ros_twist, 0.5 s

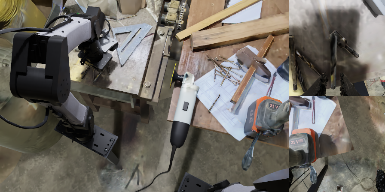R 273 -394 302, 44 2 -90, -1 -100 -2, 94. L 228 308 34, 1 0 -100, -9 -100 0, 19. Camera -70 -31 801, 33 17 -93, 46 -89 0

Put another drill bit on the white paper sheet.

right_twist: {linear: {x: 0.000, y: 0.000, z: 0.000}, angular: {x: 0.00, y: 0.00, z: 0.00}}
right_gripper: {position: 0.094}
left_twist: {linear: {x: 0.000, y: 0.000, z: -0.030}, angular: {x: 0.00, y: 0.00, z: 0.00}}
left_gripper: {position: 0.019}
